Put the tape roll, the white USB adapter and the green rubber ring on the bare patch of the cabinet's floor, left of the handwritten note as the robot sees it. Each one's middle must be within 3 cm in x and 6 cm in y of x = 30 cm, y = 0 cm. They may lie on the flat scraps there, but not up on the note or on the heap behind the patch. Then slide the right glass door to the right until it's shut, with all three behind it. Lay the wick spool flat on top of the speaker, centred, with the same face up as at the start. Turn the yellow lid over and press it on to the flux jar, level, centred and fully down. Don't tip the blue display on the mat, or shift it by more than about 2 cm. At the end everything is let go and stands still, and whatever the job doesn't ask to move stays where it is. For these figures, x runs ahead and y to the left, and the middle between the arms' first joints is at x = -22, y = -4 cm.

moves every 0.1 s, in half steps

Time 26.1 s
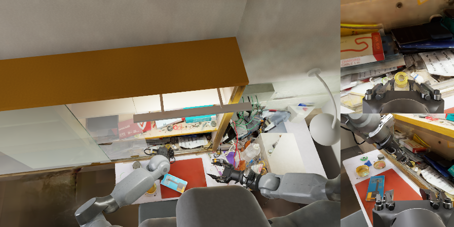C564 R544816329427558536544500590060e646696280 L491849368509579560599500485029e418774266

L498500500500500502514
L501498502500500500510
hold
hold
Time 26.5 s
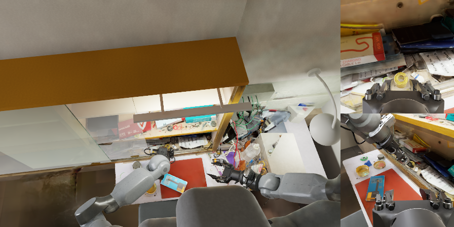C564 R544816329427558536544500590060e646696280 L491849368509579560599501485039e417774266

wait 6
L499486487
L497472477
L498448458e460478494
L495432445e450468494
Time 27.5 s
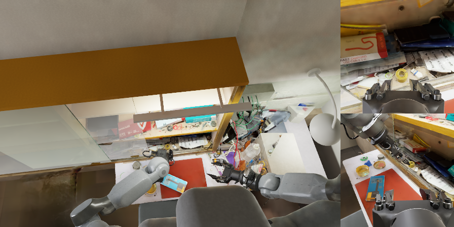C564 R544816329427558536544500590060e646696280 L490842362508580559599501486039e413772264

L483424434500500500500
L474428422496496499500
L448454409492490498500
L430472409488484497500e426446457
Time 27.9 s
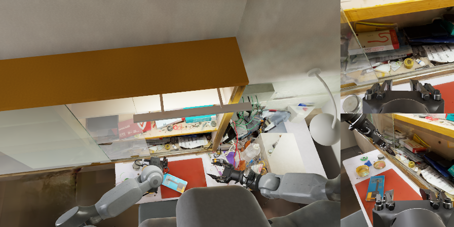C564 R544816329427558536544500590060e646696280 L480831346504583556600500493039e401765255

L411498410486484499505e422432456
L408506420490486500505
L403524417489486502510
L404532421489488502508
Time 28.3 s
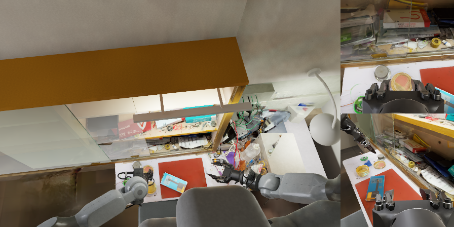C564 R544816329427558536544500590060e646696280 L460834329498587549600500504048e387751245

L401536424488486499512
L399536426488486499508
L407542440491488502509
L421552454491490502506
